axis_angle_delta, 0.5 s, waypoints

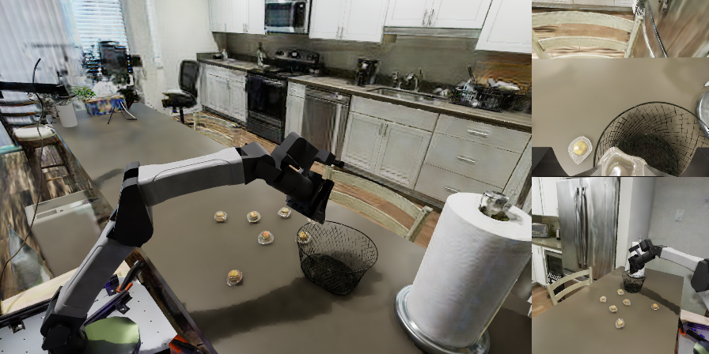R 553 -202 156, 77 -15 -62, -10 -99 12, 42. Camera 74 -534 578, 59 65 -48, 75 -66 3

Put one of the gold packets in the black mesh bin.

position: 4.0 -6.1 -7.5; rotation: -0.51 -0.68 -0.52 3.2; gripper: 3.9
